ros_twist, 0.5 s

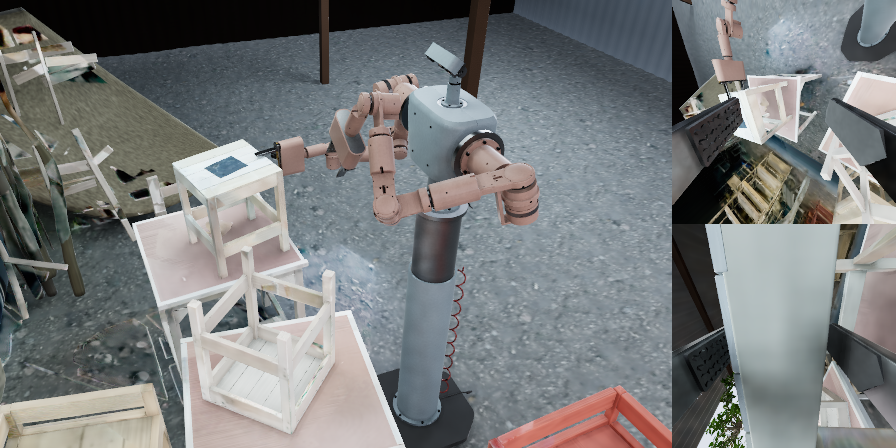R 499 -548 355, 99 14 -1, -1 0 -100, 82. L 355 -59 590, 4 -57 -82, -6 82 -57, 81. Camera 906 1477 1471, -28 -78 -56, -94 34 0

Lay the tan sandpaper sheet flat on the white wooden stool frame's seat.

right_twist: {linear: {x: -0.162, y: 0.056, z: -0.001}, angular: {x: -0.02, y: 0.00, z: 0.00}}
right_gripper: {position: 0.082}
left_twist: {linear: {x: 0.000, y: 0.000, z: 0.000}, angular: {x: 0.00, y: 0.00, z: 0.00}}
left_gripper: {position: 0.082}
